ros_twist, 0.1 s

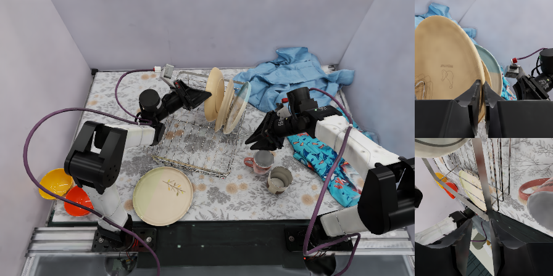R 267 -104 158, 20 70 -69, -34 -61 -72, 24. L 423 38 222, 57 -81 13, -64 -33 70, 4. Camera -128 22 849, 52 2 -86, 0 -100 -2

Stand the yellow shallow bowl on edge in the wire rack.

right_twist: {linear: {x: 0.000, y: 0.000, z: 0.000}, angular: {x: 0.00, y: 0.00, z: 0.00}}
right_gripper: {position: 0.024}
left_twist: {linear: {x: 0.002, y: 0.008, z: -0.023}, angular: {x: -0.07, y: 0.02, z: 0.02}}
left_gripper: {position: 0.000}
